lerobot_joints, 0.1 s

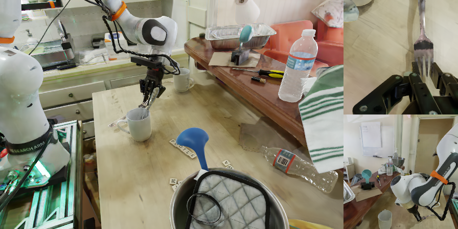R joints 46 23 -20 -123 5 116 -10, 388 173 35, -43 -26 -87, -52 85 0, 24. Camera 254 -590 496, 25 78 -57, 94 -33 -5
{"j1.pos": 45.6, "j2.pos": 23.5, "j3.pos": -20.5, "j4.pos": -122.9, "j5.pos": 4.6, "j6.pos": 115.8, "j7.pos": -10.4, "grip.pos": 27}

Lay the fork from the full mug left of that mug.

{"j1.pos": 45.0, "j2.pos": 25.1, "j3.pos": -20.4, "j4.pos": -122.7, "j5.pos": 5.4, "j6.pos": 118.1, "j7.pos": -10.3, "grip.pos": 0}
